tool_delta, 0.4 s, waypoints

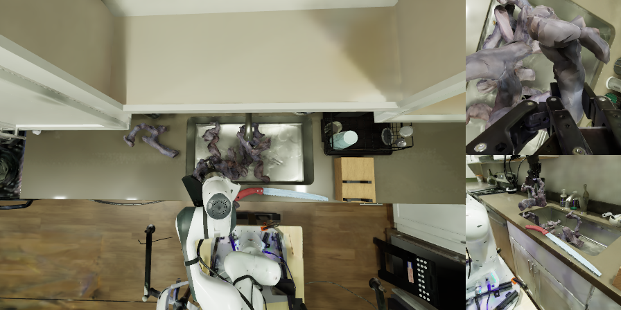R -139 874 26, -20 92 33, -33 -38 86, 26. Camera 1150, -6 99 10, 100 6 0

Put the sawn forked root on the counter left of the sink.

R568515511497503492474
